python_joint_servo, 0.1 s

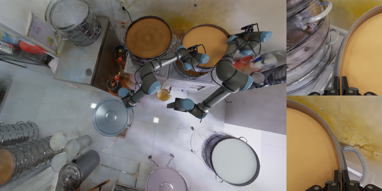R joints -114 -134 -61 -47 124 -45, 803 -683 324, 61 35 -71, 50 -86 0, 8. L joints -141 -134 -56 -74 133 -79, 545 -241 326, 61 36 -71, 51 -86 0, 7. Camera -118 -3 1308, 12 12 -99, 19 -98 -10
right.servo_j([-1.989, -2.340, -1.060, -0.819, 2.168, -0.793])
right.gripper.move(0.008)
left.servo_j([-2.464, -2.330, -0.983, -1.286, 2.325, -1.386])
left.gripper.move(0.007)

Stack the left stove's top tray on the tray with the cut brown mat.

right.servo_j([-1.985, -2.411, -1.113, -0.704, 2.185, -0.823])
right.gripper.move(0.000)
left.servo_j([-2.471, -2.379, -1.064, -1.178, 2.323, -1.428])
left.gripper.move(0.000)
